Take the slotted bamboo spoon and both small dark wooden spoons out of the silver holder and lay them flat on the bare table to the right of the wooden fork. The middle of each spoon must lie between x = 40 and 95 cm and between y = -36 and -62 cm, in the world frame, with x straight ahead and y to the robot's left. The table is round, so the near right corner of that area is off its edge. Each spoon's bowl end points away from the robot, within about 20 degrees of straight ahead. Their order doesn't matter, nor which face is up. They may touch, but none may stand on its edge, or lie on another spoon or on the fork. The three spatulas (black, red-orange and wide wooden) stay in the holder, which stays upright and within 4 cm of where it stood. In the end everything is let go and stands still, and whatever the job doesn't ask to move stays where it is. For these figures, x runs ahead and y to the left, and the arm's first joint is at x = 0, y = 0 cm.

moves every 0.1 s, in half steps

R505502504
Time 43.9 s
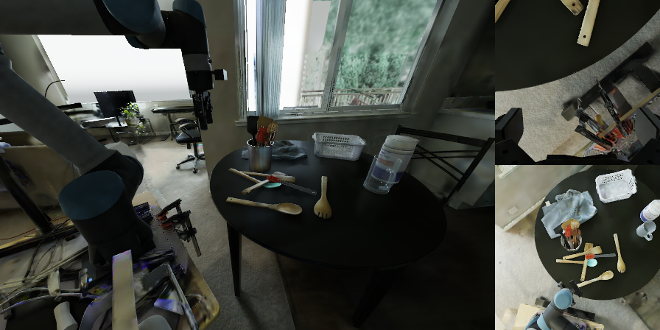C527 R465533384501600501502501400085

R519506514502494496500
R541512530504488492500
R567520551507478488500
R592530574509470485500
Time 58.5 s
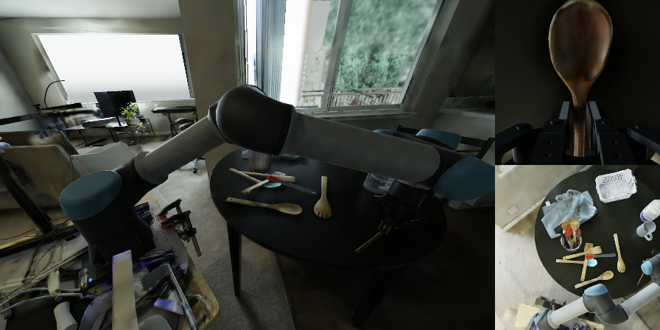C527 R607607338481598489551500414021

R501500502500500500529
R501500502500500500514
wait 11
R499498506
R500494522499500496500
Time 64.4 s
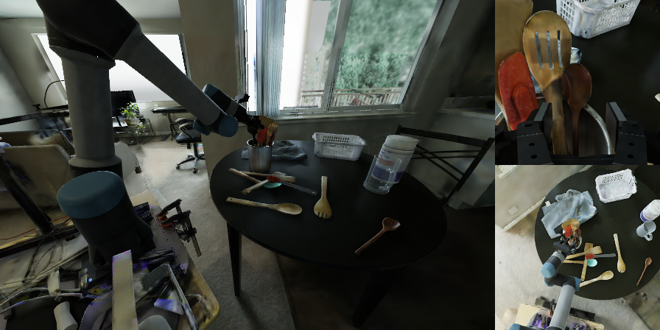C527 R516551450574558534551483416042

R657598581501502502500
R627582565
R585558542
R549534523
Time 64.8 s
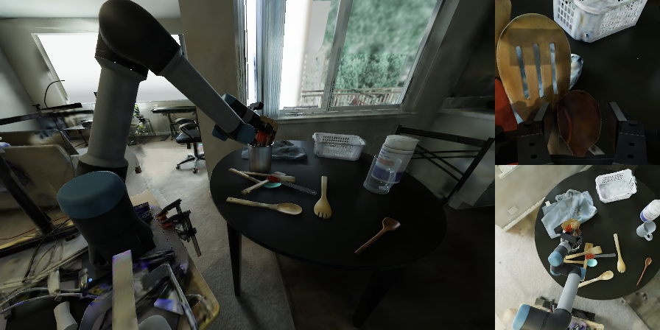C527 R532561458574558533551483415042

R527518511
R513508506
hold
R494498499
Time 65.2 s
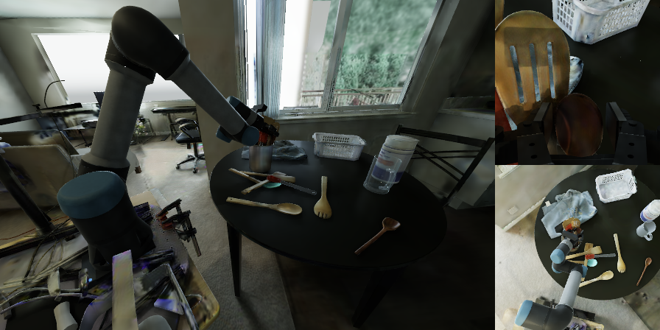C527 R535563459574558533551484415042

R491496497
R489496495
R491496497
R492498496
R494498499
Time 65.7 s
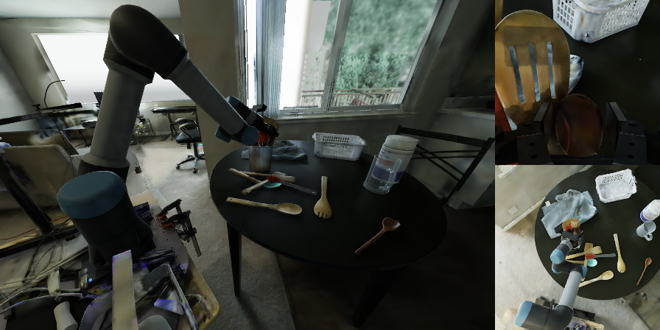C527 R534563459574558533551484416042

hold
hold
hold
hold
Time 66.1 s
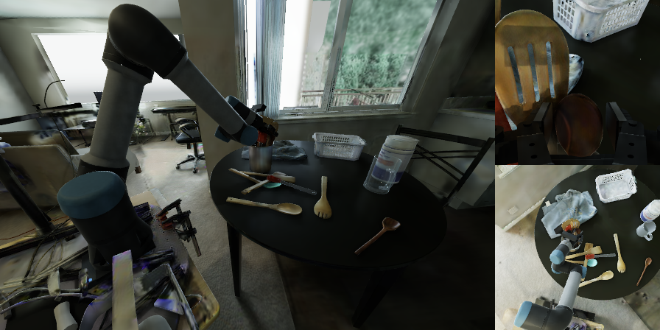C527 R534563459574558533551483416042

R503498501500500500460
R503498501500500500460
R503498501500500500460
hold
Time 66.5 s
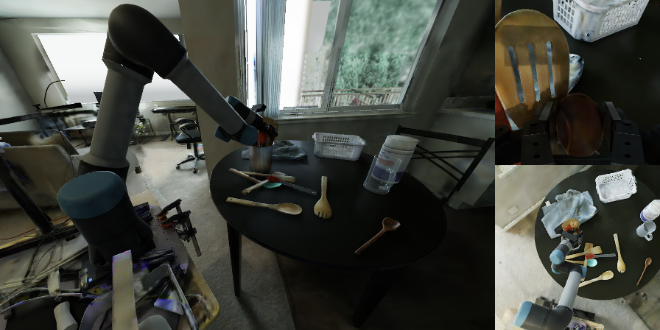C527 R534563459574558533551483416036

R503498501500500500464
R503498501500500500465
R502500499500500500465
R500500500
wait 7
R502434499508500494490
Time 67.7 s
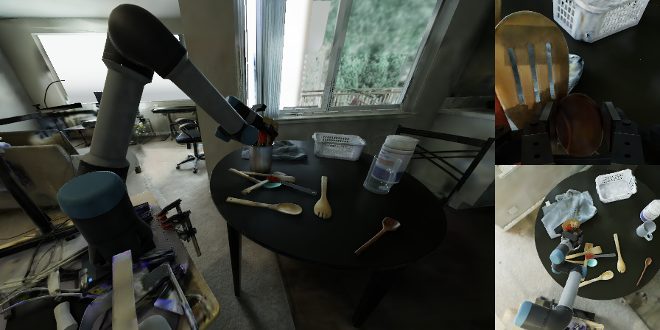C527 R534562459574558533551483416035

R496290491521502484490
R496294491521502484490
R480180473531500475490
R479244476524500479490
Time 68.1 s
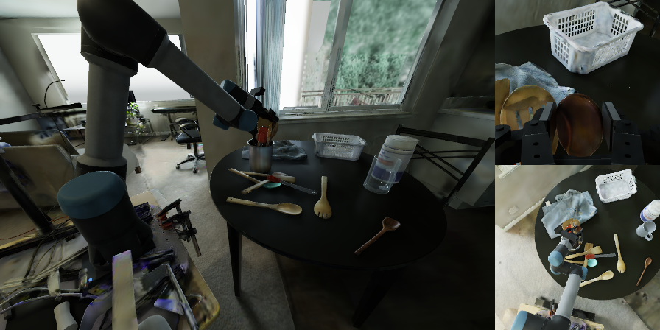C527 R534538458578550537550487414035

R469242468524500479490
R473318474519500485490
R481378482512500490490
R488430489508500494490
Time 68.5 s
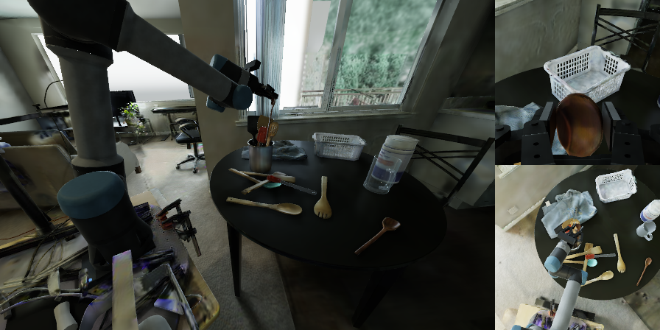C527 R531515455581542541549490413035

R494464494
R498482497
R499490498
R500494500
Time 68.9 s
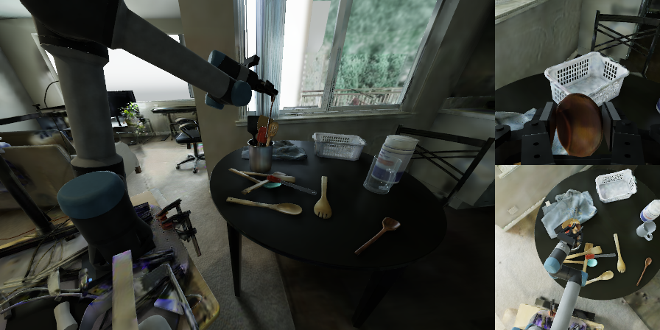C527 R530511454581540542549491413035

hold
hold
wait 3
R506508498497500502490
R526522492491502504490
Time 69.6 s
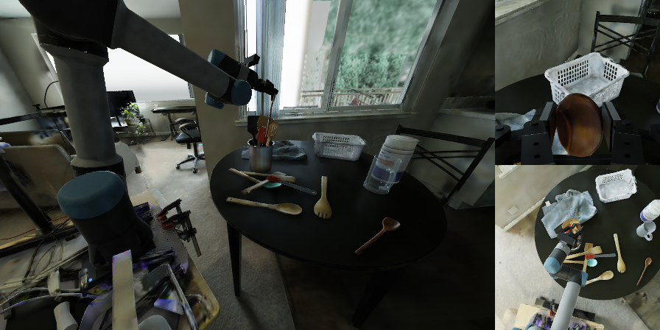C527 R530510454581540542549492413035

R555546485482504509490
R591576471472504516490
R626608455463506524490
R657640432454506533490
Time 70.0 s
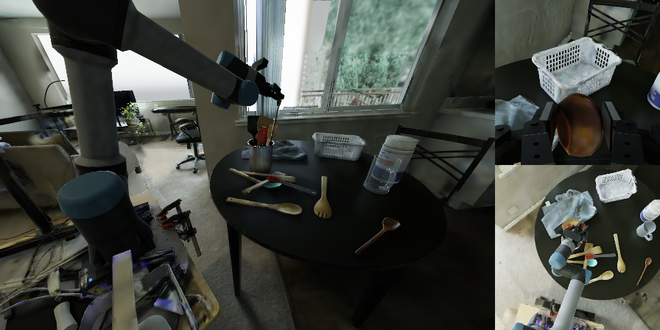C527 R537516452580547537548487413035

R679668408447506543490
R643638422457506533490
R650656401454504540490
R654672377453504548490
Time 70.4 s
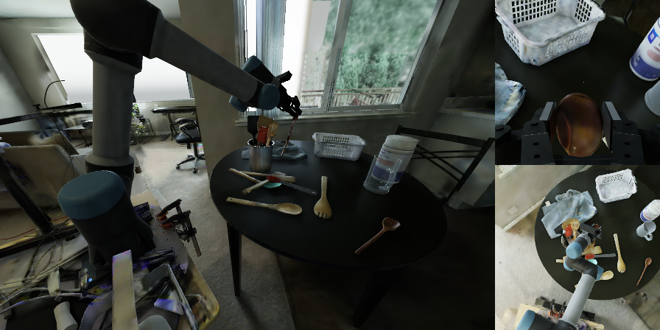C527 R559535441571566523548476416035

R621642396462502540490
R628664370460502548490
R626680342460500555490
R599648370468500545490
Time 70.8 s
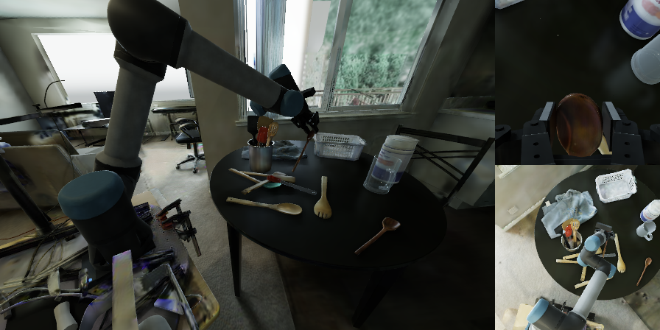C527 R573551428559580511552472419035

R597666342467498555490
R588676322469498561490
R565642356475498550490
R559652336477498556490
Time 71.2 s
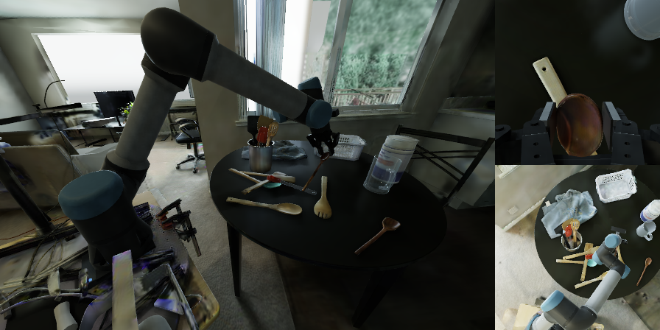C527 R586573407537593498559475423035

R547654325481496558490
R537660310484496563490
R527658305488496565490
R512646315491496563490
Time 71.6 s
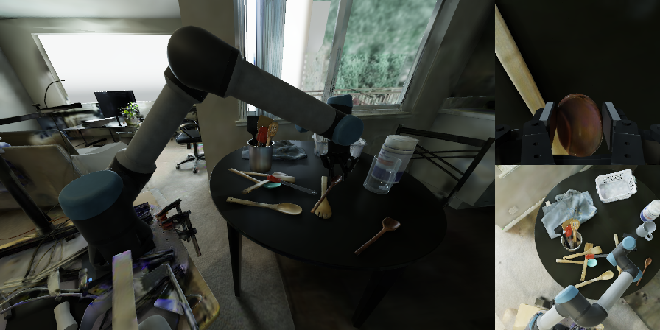C527 R591589388517598492564483425035

R502626336494498557490
R496602366498498547490
R493574402500498536490
R492550438501498523490
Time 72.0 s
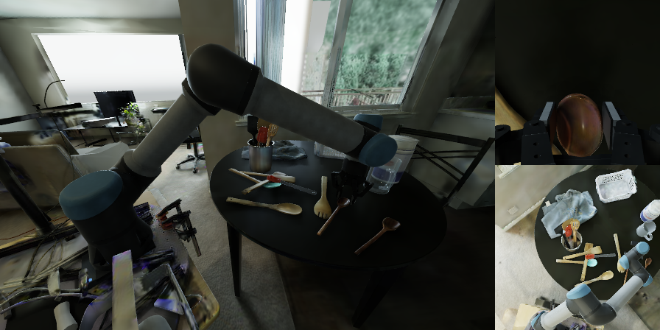C527 R591603368493599490567497426035

R496530464502498513490
R496520483500500507490
R497512492
R498510497
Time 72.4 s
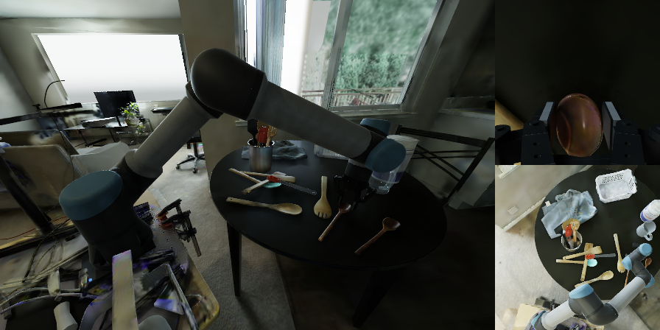C527 R591605365490599490568500426035

R499508498
R499508498
R499506498
hold
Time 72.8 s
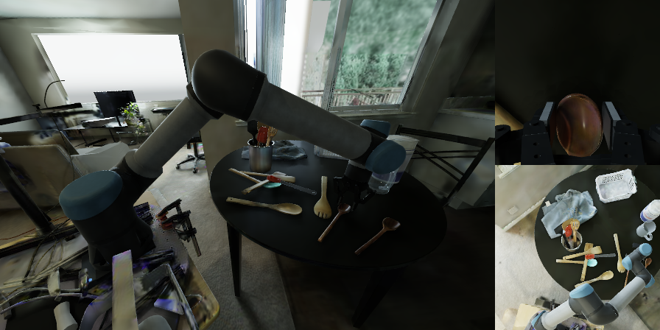C527 R591606365489599490568500426035

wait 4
R500502500
R500504500
R500506500
R498508501
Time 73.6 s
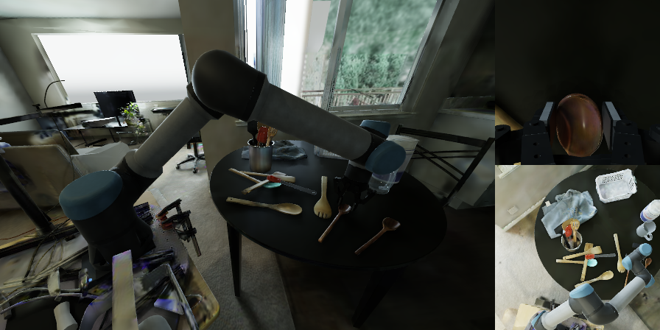C527 R591606365489599490568500426035

R498508501
R498510501
R497510499
R497510499
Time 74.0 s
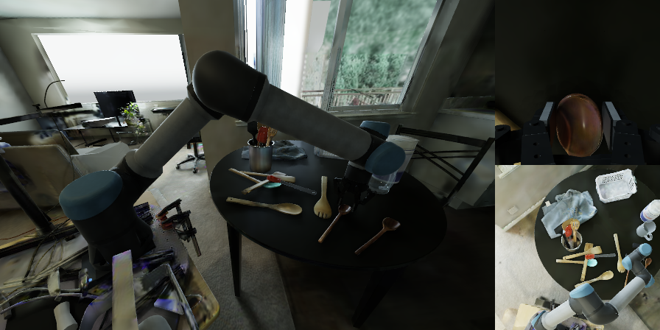C527 R591607365489599490568500426035

R497508499501500502515
R497506499501498502515
R498504501501498502515
R498504501500498500515
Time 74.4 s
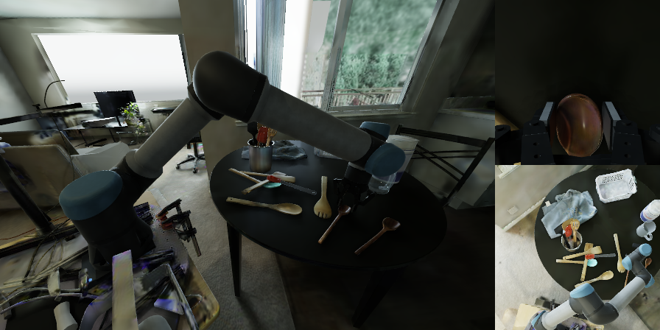C527 R591608365489599490568500426041

R498502501500500500515
hold
hold
hold
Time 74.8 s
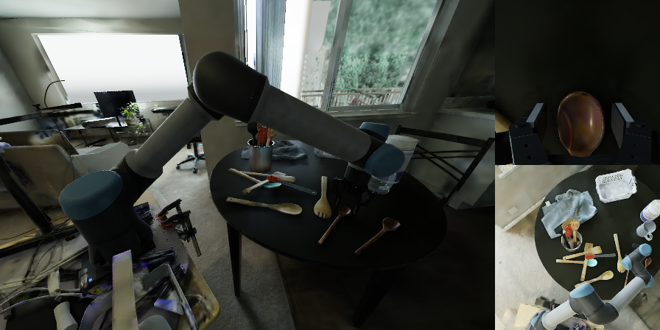C527 R591608365489599490568500426050

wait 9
R496490515501498497500
R483470554506498491500
R461436612513496480500
R431398678524494467500
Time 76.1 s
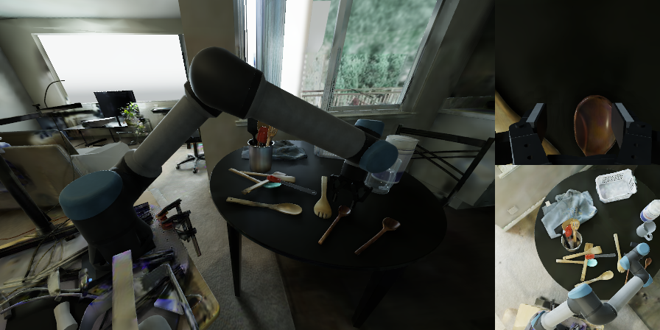C527 R590606368491599491568499427050

R388362737533490456500
R402382699529492464500
R363362727537488459500
R391398665529490471500
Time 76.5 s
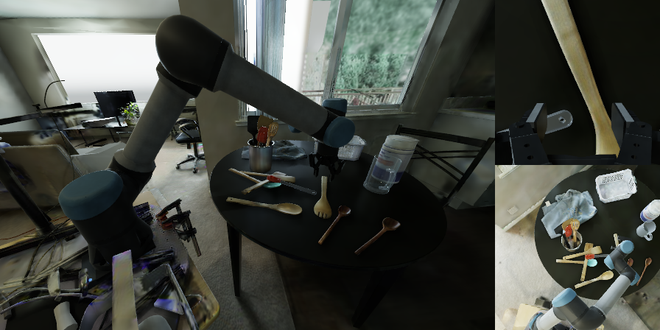C527 R577590397509599505571497429050

R343376695537486466500
R375404645528490474500
R325382673538486470500
R361410630531488477500
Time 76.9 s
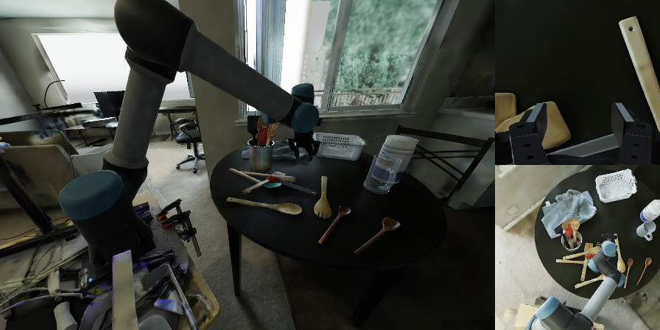C527 R562579414519597517573497432050

R311390649538484475500
R352416610530486480500
R311404620536482479500
R292402616539480479500
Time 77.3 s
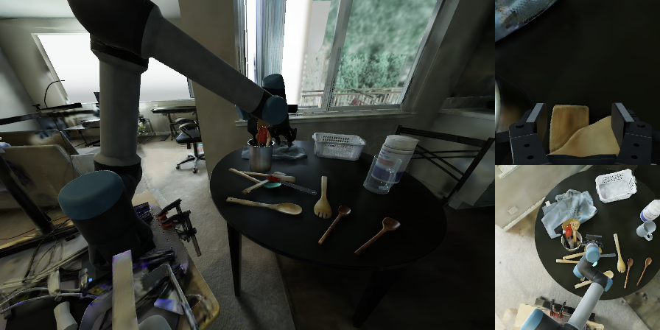C527 R540566432528590533578499437050

R329422589531484482500
R333428577531484485500
R369446556524488489500
R407462537516492492500
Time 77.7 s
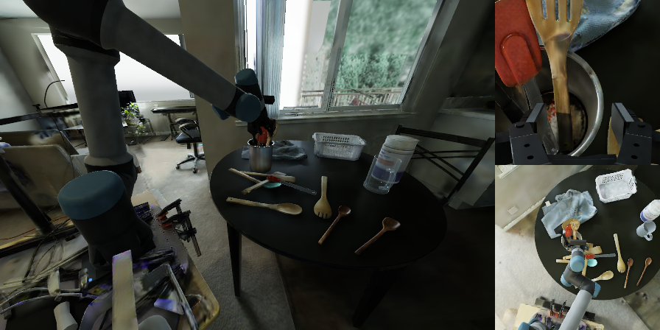C527 R521557442531584545581501442050

R441476523511494495500
R469488511506496498500
R484494505
R492498503
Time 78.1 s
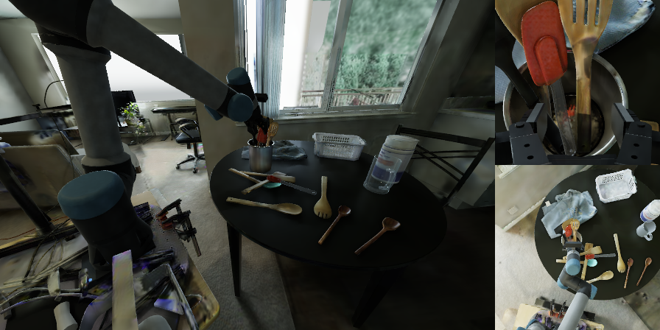C527 R514555445531581550583503444050

R497498502
hold
hold
hold
hold
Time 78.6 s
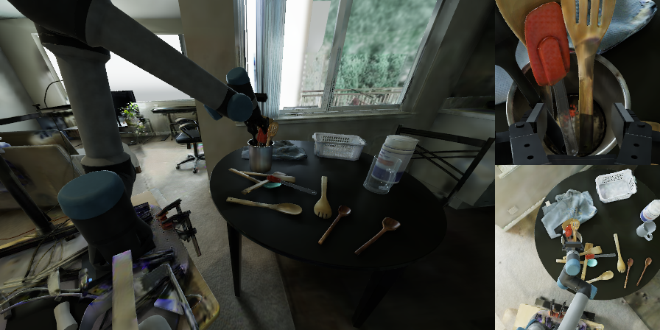C527 R514554445531581550583503444050

R502500499499500498474
R502500499499500498474
R502500499499500498474
hold
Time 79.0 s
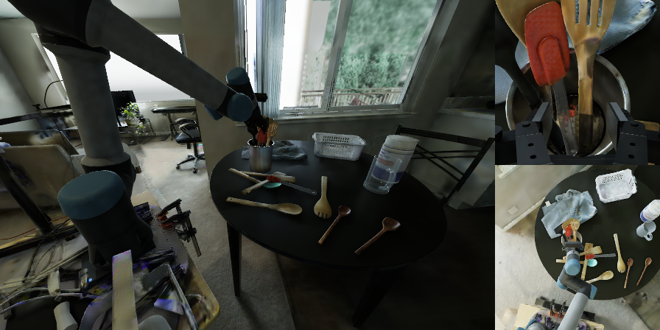C527 R514554445531581550583503444043

R502500499500500500481
R500500500500500500495
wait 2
R517524518
R552582557
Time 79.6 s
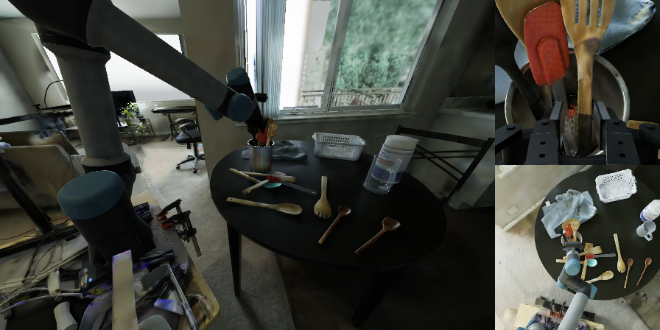C527 R515555445531581550583502444024

R581646593
R584666602500498500500
R567636583
R542594556
